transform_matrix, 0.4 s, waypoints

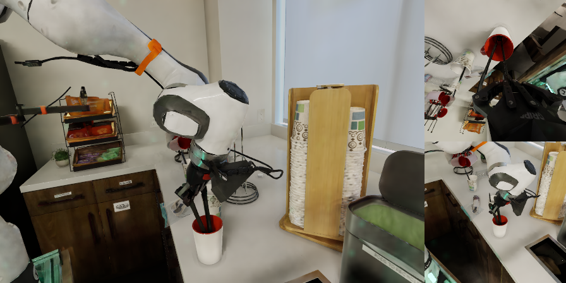R 411 -55 188, -8 51 -86, -95 -31 -9, 8. Camera 161 -549 503, 55 79 -27, 81 -58 -7
matrix: 0.312 -0.946 -0.083 0.411 -0.805 -0.310 0.507 -0.055 -0.505 -0.091 -0.858 0.188; gripper: 0.008

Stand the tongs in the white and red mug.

matrix: 0.318 -0.945 -0.078 0.409 -0.805 -0.313 0.505 -0.053 -0.501 -0.098 -0.860 0.190; gripper: 0.000
